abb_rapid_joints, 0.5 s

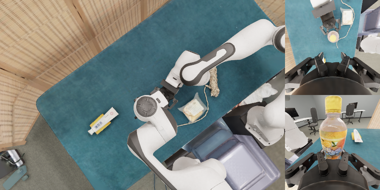R joints -37 66 68 -132 17 157 -152, 358 190 116, -37 83 -42, 93 36 -10, 52. L joints 2 -32 0 -151 0 118 44, 365 267 296, 0 0 -100, -100 -5 0, 65. Camera 318 311 1444, 10 -7 -99, -55 -83 0
T_ROB_R: MoveAbsJ [-36.7,65.7,68.1,-132.1,16.7,157.3,-151.9], vmax, fine, tool0;
T_ROB_R: g_MoveTo 51.6;
T_ROB_L: MoveAbsJ [2.2,-32.5,-0.1,-150.7,0.2,118.3,44.3], vmax, fine, tool0;
T_ROB_L: g_MoveTo 65.2;

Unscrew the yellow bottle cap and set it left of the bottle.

T_ROB_R: MoveAbsJ [-39.5,78.6,68.3,-130.6,2.0,153.5,-152.3], vmax, fine, tool0;
T_ROB_R: g_MoveTo 11.7;
T_ROB_L: MoveAbsJ [-1.4,-36.3,-4.8,-154.7,-3.0,118.5,38.8], vmax, fine, tool0;
T_ROB_L: g_MoveTo 64.8;
